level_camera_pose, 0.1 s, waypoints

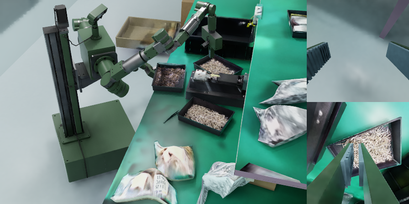R 327 1142 1843, 9 100 4, -38 0 93, 8. L 47 1784 2559, 70 67 26, 34 0 -94, 86. Base. Head -45 30. Camera 1296, 0 63 78, 100 0 0
R582785711509600504462500593008 L512946890570567526534500406086 B500500500 E500500

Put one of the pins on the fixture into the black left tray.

R576785701511599506464499593015 E501500
